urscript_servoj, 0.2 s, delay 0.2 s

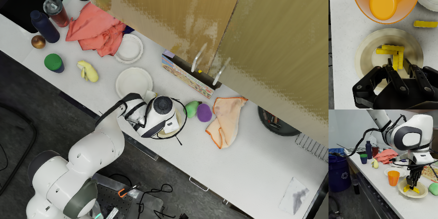R joints 2 16 -22 -126 12 144 62, 538 -199 34, 7 -1 -100, 100 -2 7, 34. Camera 295 -286 1460, 19 7 -98, 36 -93 0
servoj([0.0332, 0.2806, -0.3905, -2.1907, 0.2148, 2.5100, 1.0793])
rq_move(157)

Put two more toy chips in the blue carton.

servoj([0.0255, 0.2938, -0.3836, -2.1890, 0.2613, 2.5380, 1.0397])
rq_move(158)
